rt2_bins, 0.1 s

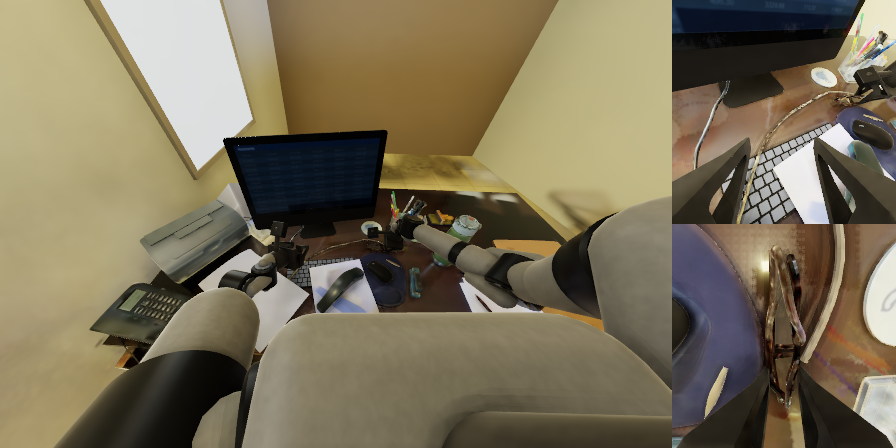R 558 -177 21, 12 8 -99, 98 -14 11, 25. L 453 176 164, 79 -42 -45, -37 -91 21, 57. Base. Camera 62 60 678, 70 -1 -72, -1 -100 1

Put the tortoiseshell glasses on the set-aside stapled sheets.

0 126 129 132 130 127 128 231 128 128 128 128 128 128 89 128 128 128
